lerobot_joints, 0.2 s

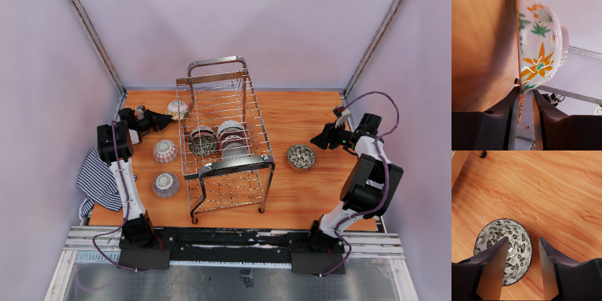R joints -25 95 61 -22 -56 -32, 378 -337 124, 63 62 -46, 55 -78 -29, 35. L joints 17 142 81 41 62 -80, 537 293 42, 67 -72 -18, 24 -1 97, 17. Camera -178 -5 961, 51 3 -86, 3 -100 -2
{"right_j1.pos": -25.4, "right_j2.pos": 94.6, "right_j3.pos": 60.5, "right_j4.pos": -22.0, "right_j5.pos": -56.4, "right_j6.pos": -32.3, "right_grip.pos": 40, "left_j1.pos": 16.8, "left_j2.pos": 142.2, "left_j3.pos": 80.6, "left_j4.pos": 40.6, "left_j5.pos": 62.1, "left_j6.pos": -80.5, "left_grip.pos": 19}

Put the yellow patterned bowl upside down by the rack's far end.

{"right_j1.pos": -25.4, "right_j2.pos": 94.6, "right_j3.pos": 60.5, "right_j4.pos": -22.0, "right_j5.pos": -56.4, "right_j6.pos": -32.3, "right_grip.pos": 41, "left_j1.pos": 16.8, "left_j2.pos": 133.5, "left_j3.pos": 82.6, "left_j4.pos": 21.4, "left_j5.pos": 60.6, "left_j6.pos": -67.1, "left_grip.pos": 64}
